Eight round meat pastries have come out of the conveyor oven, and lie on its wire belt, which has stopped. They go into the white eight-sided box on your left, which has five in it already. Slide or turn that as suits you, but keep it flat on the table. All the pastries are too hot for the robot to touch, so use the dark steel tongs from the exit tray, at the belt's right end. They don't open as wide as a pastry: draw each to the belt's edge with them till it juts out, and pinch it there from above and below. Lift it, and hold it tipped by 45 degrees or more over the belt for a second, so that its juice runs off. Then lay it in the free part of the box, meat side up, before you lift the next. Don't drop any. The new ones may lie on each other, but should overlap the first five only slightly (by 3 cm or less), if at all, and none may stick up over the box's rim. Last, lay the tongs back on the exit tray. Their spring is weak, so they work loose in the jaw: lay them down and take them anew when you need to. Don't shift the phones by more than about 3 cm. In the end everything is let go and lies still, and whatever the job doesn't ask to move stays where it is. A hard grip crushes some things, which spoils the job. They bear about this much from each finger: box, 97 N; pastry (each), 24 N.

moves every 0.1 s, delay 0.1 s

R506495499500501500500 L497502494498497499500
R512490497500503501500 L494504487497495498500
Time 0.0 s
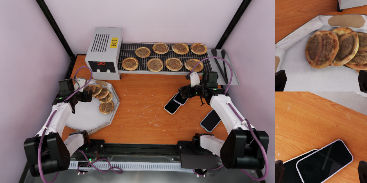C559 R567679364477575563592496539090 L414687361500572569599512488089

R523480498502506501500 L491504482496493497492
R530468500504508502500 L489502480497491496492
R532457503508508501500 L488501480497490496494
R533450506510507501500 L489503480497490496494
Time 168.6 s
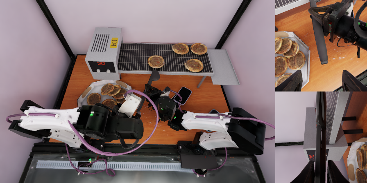C559 R507654355455510589502599489014 L493640309538566564586500449049

R506471524477481509490 L494492491497504501500
R506471523476479510490 L496492492497504500500
R500485511480482507490 L497492493497503499500
R500488510480481507490 L498493493497503499500
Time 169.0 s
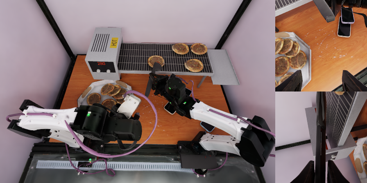C559 R513645365445519582495596474014 L492639308538567564585502447049

R502487512479481507490 L498493493497503498500
R500484511483484507490 L498493493497503499500
R507478519483487508490 L498494493497503499500
R505480517481484508490 L498496495497502499500
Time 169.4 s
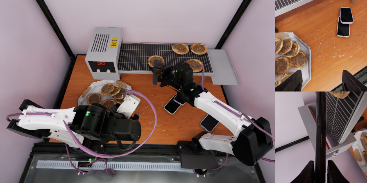C559 R516642371436529571495591459014 L492638307540567563584501446049

R501485513484486507490 L498500497
R508482519483487508490 L499501498
R507483517482485508490
R508479524479483509490
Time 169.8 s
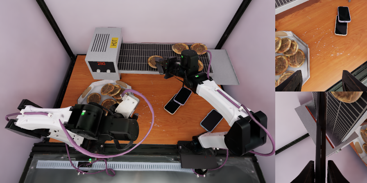C559 R519638379428534561495584446014 L491637306541568561583499445049

R514477530478484509490
R512482526481485508490
R507486519484486507490
R505490512487488507490
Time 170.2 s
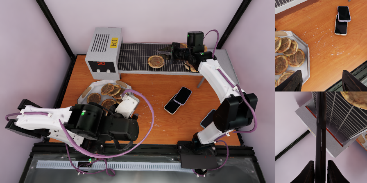C559 R523632392421538548495574433014 L491637306541568561583499445049

R502492504491490506490
R502495503494492505490
R502497503496494504490
R502497507497496503490
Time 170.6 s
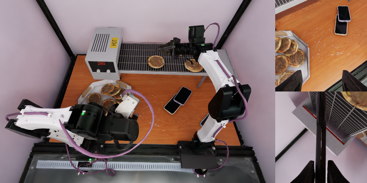C559 R524633397417539540497569427014 L491637306541568561583499445049

R503496508498497503490
R503495507498497503490
R503494506499497503490
R504494506499497503490
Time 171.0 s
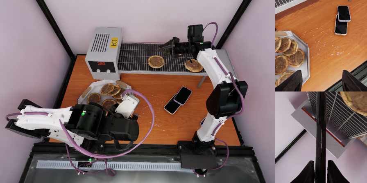C559 R524635400416539539498568426014 L491637306541568561583500445049

R504494506499497503490
R504494505499498503490
R503493502499498503490
R502491499499497503490
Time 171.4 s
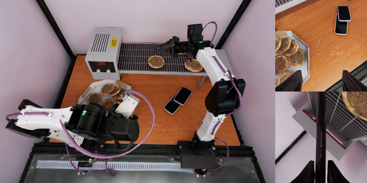C559 R525636402416539539498567426014 L491638306541568561583500445049

R502490499499497503490
R502490499499497503490
R502491498499498503490
R502493498499498503490
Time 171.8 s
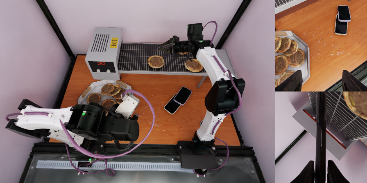C559 R525635402416538538498568426014 L491638306541568561583500445049

R501496497
R500497498
R499498499
hold
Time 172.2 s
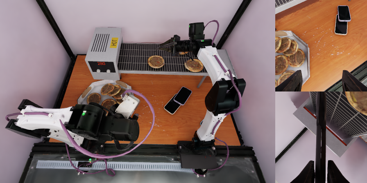C559 R525633402414537536498567426014 L491638306541568561583500445049

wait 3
R500507502498501500490
R500513504496500500490
R501523506493500500490
R501531508491500500490
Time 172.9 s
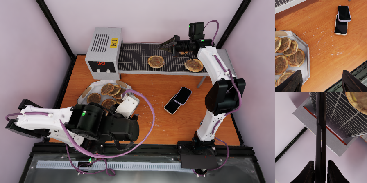C559 R525634402414537536498566425014 L491638306541568561583500445049

R502530504492501500490
R501526499494501501490
R500521481496501501490
R499518467
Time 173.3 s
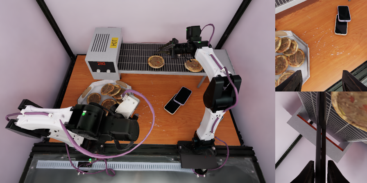C559 R525642404414539533497562422014 L491638306541568561583500445049

R500516464496501499490
R499515456492501499490
R499515455491502499490
R498515454491502499490
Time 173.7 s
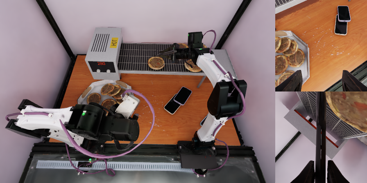C559 R526643396414536535497565424014 L491637306541568561583499445049

R497513457490502499490
R495512465490501498490
R495512474491501498490
R495512478491500498490
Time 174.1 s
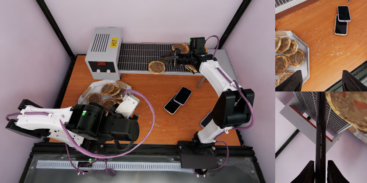C559 R526642387414536535496565424014 L491637306541568561583499445049

R496507481495500498490
R497503484498500498490
R497490485506502498490
R497478487514503497490
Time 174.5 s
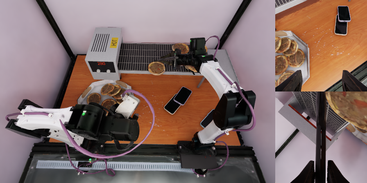C559 R526641386414537535496564424014 L491637306541568561583499445049

R495474484521507496490
R493473484526511495490
R490484479527516493490 L500501500
R487491477526519493490 L499500501
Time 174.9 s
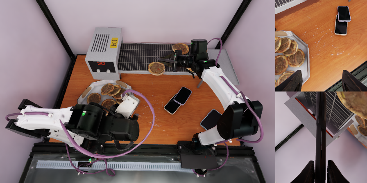C559 R524636380417534544496575434014 L491637306541568561583499445049

R487496478526522493490
R489497480526525494490
R493498482526526495490
R495498483526528496490 L498501500
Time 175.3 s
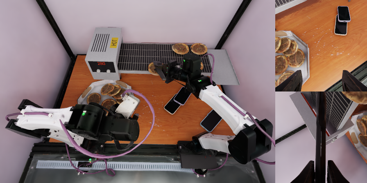C559 R516638368425531558497587450014 L491637306541568561583499445049

R498498484525528497490 L498501500
R500497483524529498490 L498501500
R501497482524528498490 L498501501
R501498480524528499490 L499502501500498499500
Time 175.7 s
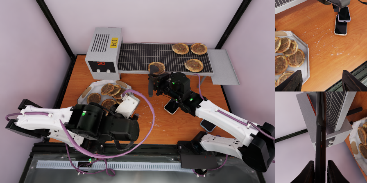C559 R509643358436525573497594466014 L491637306541568561583499445049

R504497482522527500490 L499502502
R505504485520523501490 L504513506499491497500
R506513488517520501490 L508524510499485496500
R508515492514516501490 L509528511499484497500
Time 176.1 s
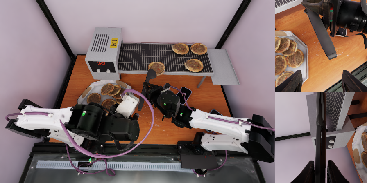C559 R503646349447513583498599483014 L492638306541567562585497447049

R510514494511513501490 L513533514499485499495
R512507497509510502490 L514531516499488500495
R513506498507509502490 L513530516500490500500
R511509496505507501490 L511527514500492500500
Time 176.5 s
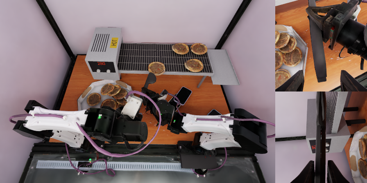C559 R502653347452509587500600490014 L495645309535567565590495457044

R510508496503505500490 L509521510500494500500
R510506497503505500490 L506518511500496501500
R511503498503505500490 L503516511500497502500
R511502498502505500490 L501516512500497503500
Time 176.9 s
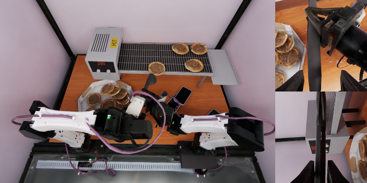C559 R502654347454506588499600493014 L498650312532567567593493463044

R510504498502504499490 L500516511501499504500
R510505498501504499490 L500516509500500504500
R509504498501503499490 L500517508500500505500
R506500499 L499514507500500504500
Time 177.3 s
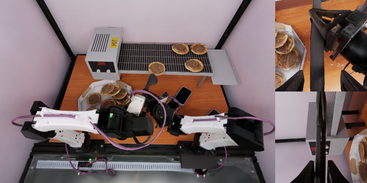C559 R503655346455506589499600493014 L499652315531566568593493465044

R503497500 L498513506500500505500
R502497500 L497513505500500505500
R501497499 L497512504499500505500
R500498499 L497511503499500505500
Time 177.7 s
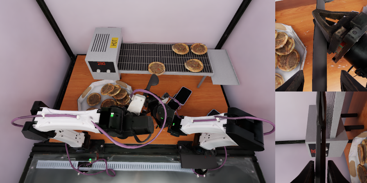C559 R505655346457505590499600494014 L499653316530566569594493465044

L497511502499500505500
L497511502499500505500
L497511502499500505500
L497510501499501505500
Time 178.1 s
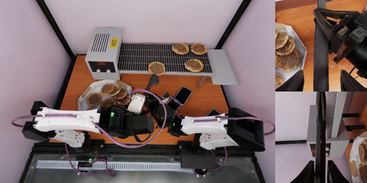C559 R505655346457504590499600494014 L499653316530566569594494466044

L498508500499501504500
L499505499
L500503499
L500502499
